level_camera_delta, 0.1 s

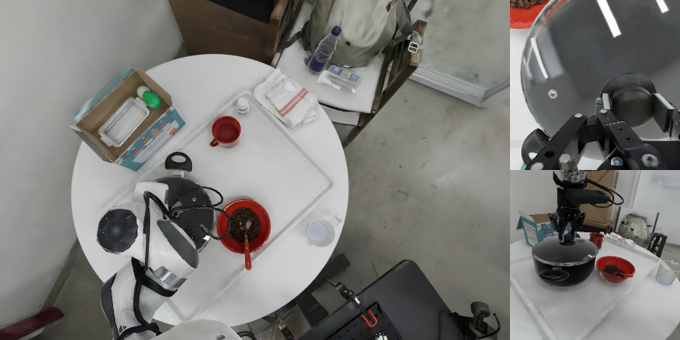R -232 825 19, -4 100 7, -76 1 -65, 46. Camera 981, 0 98 18, 100 0 0

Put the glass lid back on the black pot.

R496504503501500503460
